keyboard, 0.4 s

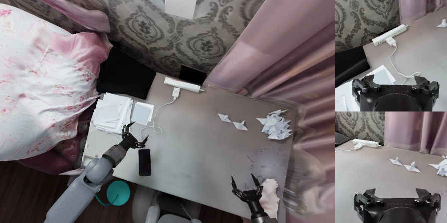R 369 875 -168, -10 59 80, 99 1 12, 98. L -134 877 62, 43 68 60, 68 19 -71, 98. Camera 1021, 0 99 17, 100 0 0

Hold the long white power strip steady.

R> a25 w25 i1 q3 x2 L> d31 f7 w37 e6 j5 x8
